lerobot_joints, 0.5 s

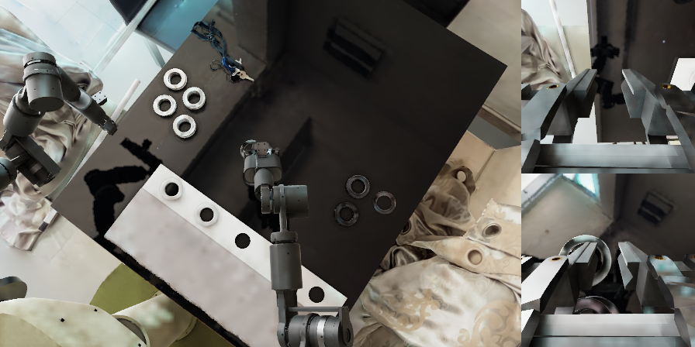R joints -30 103 39 -34 37 52 0, 617 32 18, 44 35 -83, 62 -79 0, 24. L joints -125 -80 110 -111 -35 138 -39, 403 403 113, -4 -4 -100, 0 -100 4, 29. Camera 365 -145 1202, 16 11 -98, 58 -82 0
{"right_j1.pos": -30.3, "right_j2.pos": 103.4, "right_j3.pos": 38.5, "right_j4.pos": -33.8, "right_j5.pos": 37.2, "right_j6.pos": 52.3, "right_j7.pos": -0.3, "right_grip.pos": 31, "left_j1.pos": -125.0, "left_j2.pos": -80.0, "left_j3.pos": 110.5, "left_j4.pos": -110.7, "left_j5.pos": -34.8, "left_j6.pos": 138.1, "left_j7.pos": -39.0, "left_grip.pos": 37}

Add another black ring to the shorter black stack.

{"right_j1.pos": -30.5, "right_j2.pos": 103.3, "right_j3.pos": 38.4, "right_j4.pos": -34.2, "right_j5.pos": 37.0, "right_j6.pos": 52.2, "right_j7.pos": 0.5, "right_grip.pos": 19, "left_j1.pos": -125.0, "left_j2.pos": -80.0, "left_j3.pos": 110.5, "left_j4.pos": -110.7, "left_j5.pos": -34.8, "left_j6.pos": 138.1, "left_j7.pos": -39.0, "left_grip.pos": 39}
